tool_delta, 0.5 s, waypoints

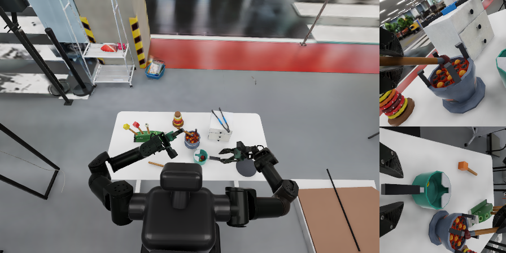R 234 1250 582, -81 57 13, 15 0 99, 41. L -24 1169 744, 57 46 68, -64 77 3, 14. Camera 1339, 2 83 55, 100 -2 0

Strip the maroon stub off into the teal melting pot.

R499500524500500500501 L501502500500500500486
